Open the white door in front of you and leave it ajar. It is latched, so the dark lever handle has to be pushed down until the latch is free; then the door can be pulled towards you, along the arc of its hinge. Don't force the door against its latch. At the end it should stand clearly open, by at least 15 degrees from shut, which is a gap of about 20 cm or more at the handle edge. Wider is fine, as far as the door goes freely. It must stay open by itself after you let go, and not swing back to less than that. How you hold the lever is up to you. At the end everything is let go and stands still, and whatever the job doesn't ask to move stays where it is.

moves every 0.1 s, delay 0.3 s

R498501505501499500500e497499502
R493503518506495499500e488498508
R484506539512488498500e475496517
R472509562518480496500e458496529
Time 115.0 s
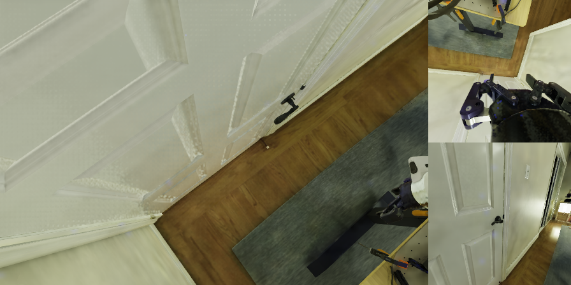C579 R627755247488598483434480427087e726656187

R457513582523473495500e442498543
R443519596525466494500e430502556
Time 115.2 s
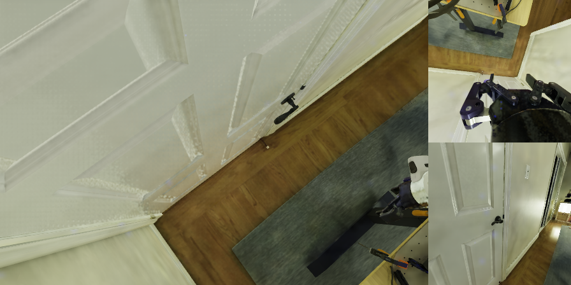C579 R627755249489598485436482425087e725656188

R429525603526460493500e422510568
R417532604526455493500e420520577
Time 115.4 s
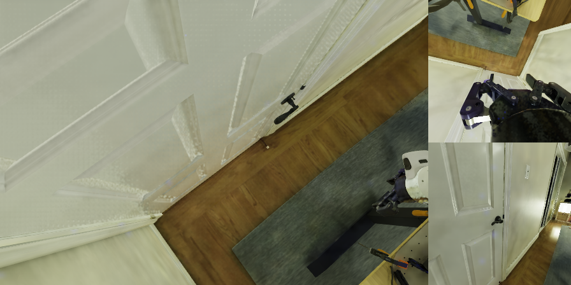C579 R623756260492600498446494416087e719656192

R435526575517467495500e440518560
R430530571516465496500e443526562
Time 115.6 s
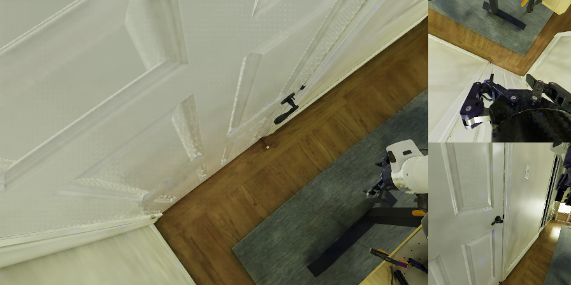C579 R617758270494599508458505409087e713656197

R425531570517461497500e448534565
R416534571519456498500e450543569
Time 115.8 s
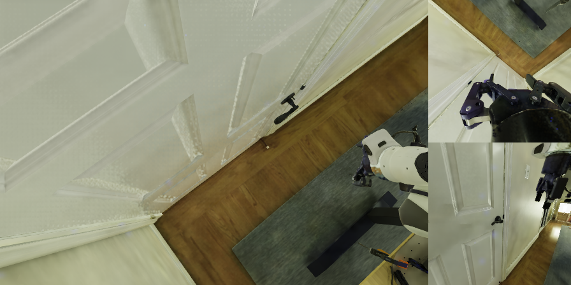C579 R605764287494597522483521404087e701658209

R414540565518456499500e453551572
R420542556516459500500e459554568
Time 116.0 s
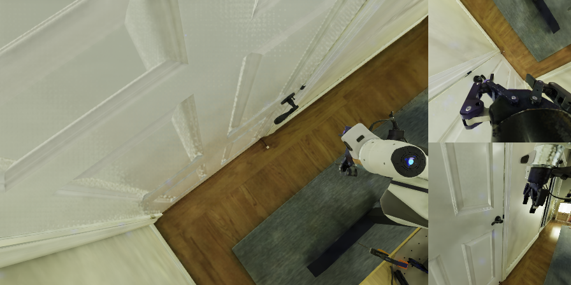C579 R596768296492595529501529404087e693662217

R430539547513465502500e468553560
R444530537510472502500e477546548
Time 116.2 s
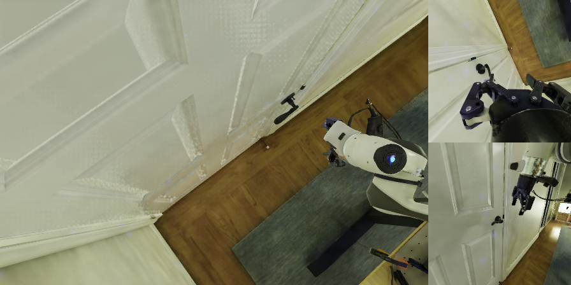C579 R585774305486592536523538411087e687668226

R459518527508480502500e485534533
R473505518505488502500e492521520
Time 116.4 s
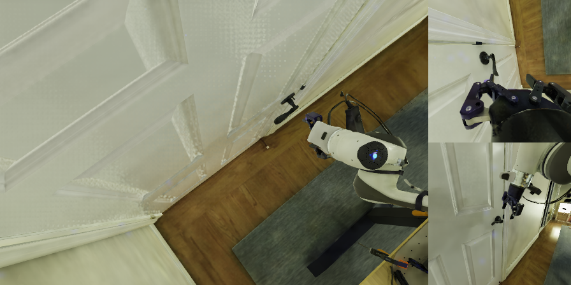C579 R577779310480590538536543417087e683673233

R482497511504493502500
R488492507503496502500
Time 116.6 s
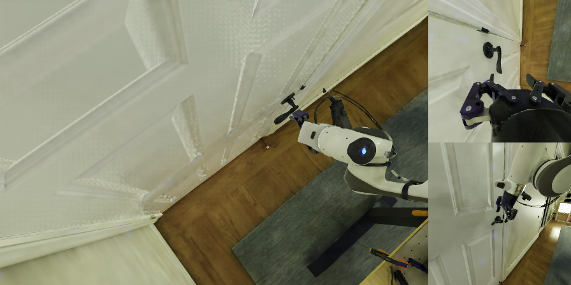C579 R569787315474588539549547426087e679680240

R492492506502497501500
R494493505
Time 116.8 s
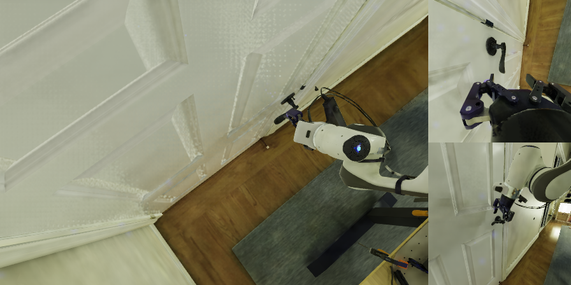C579 R567788317472588539551548428087e678682243

R495495505
R497497504
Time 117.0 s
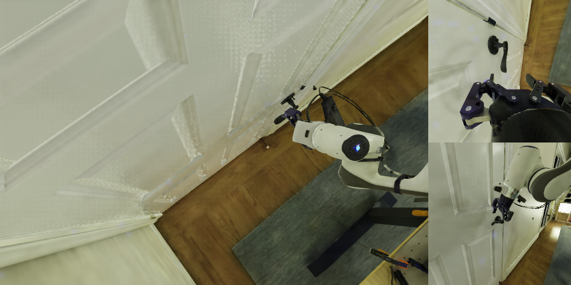C579 R566787317472587539551549429087e677683243

R498499503
hold
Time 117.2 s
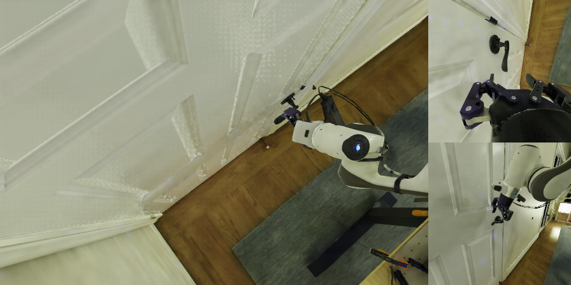C579 R565786317471587539552549430087e677683243

hold
hold
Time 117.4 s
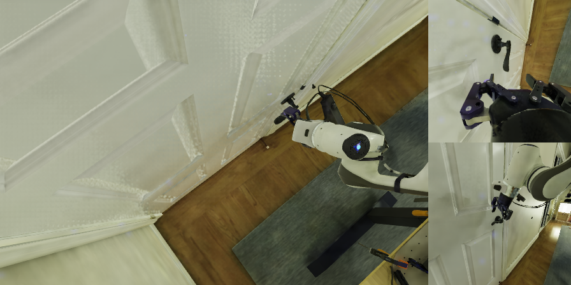C579 R565786318470587540552550430087e678683243

hold
hold
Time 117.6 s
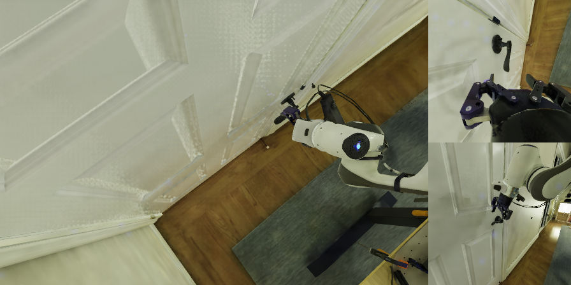C579 R565786318470587540552550431087e678683244

hold
hold
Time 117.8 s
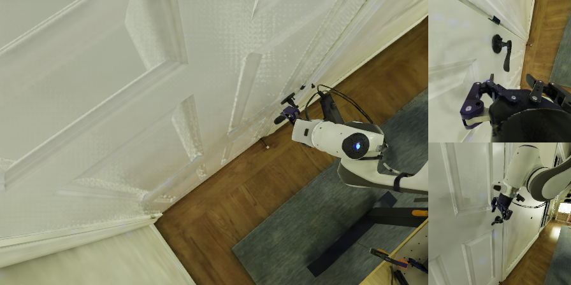C579 R564786318470587540552550431087e677684244

R497512506500500500460
R493523512500499500460
R490530516500499500461
R489532518500499501471
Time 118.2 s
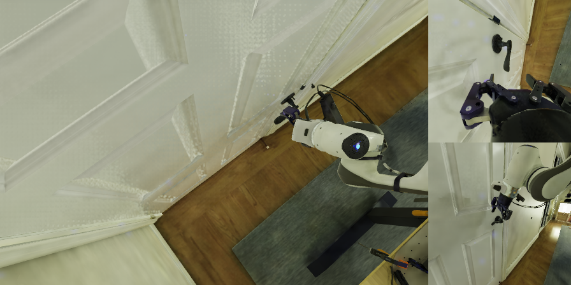C579 R564786318470587540552550431084e677684244

R488529517501500501481
R488524514501500501491
